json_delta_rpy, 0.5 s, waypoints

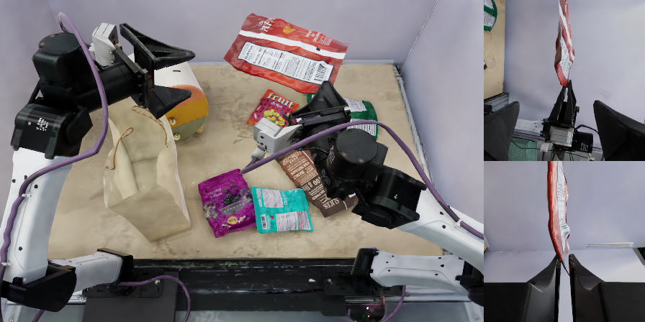R 250 -144 473, 97 24 0, 0 0 100, 9. L 271 104 495, 63 -75 -20, 10 -18 98, 84. Camera -171 0 972, 48 0 -87, -1 -100 0

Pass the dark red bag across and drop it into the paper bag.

{"right": {"position": {"x": 0.4, "y": 0.8, "z": -3.3}, "rotation": {"roll": -0.6, "pitch": 0.2, "yaw": 0.0}, "grip": 0.04}, "left": {"position": {"x": 64.2, "y": -56.0, "z": -19.3}, "rotation": {"roll": -4.6, "pitch": -1.6, "yaw": 1.0}, "grip": 0.96}}
